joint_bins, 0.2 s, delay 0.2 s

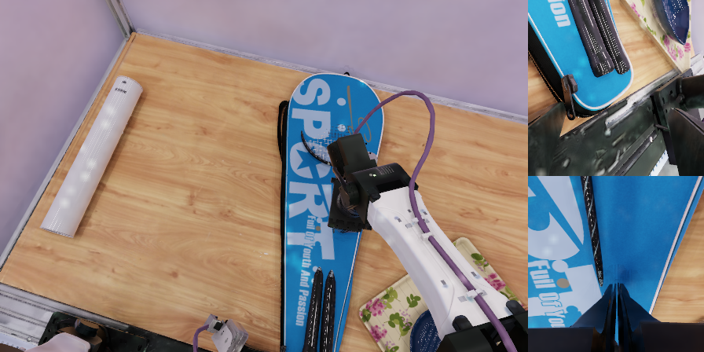R joints 30 121 94 -55 7 24, 354 -106 47, 19 -3 -98, 9 -100 5, 0. L joints -97 100 17 62 -45 -68, 58 -57 59, 63 -73 -26, -32 -55 77, 87. Camera 145 6 745, 36 10 -93, 28 -96 0

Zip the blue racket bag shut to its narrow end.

128 128 128 128 129 127 0 129 127 128 126 129 128 253
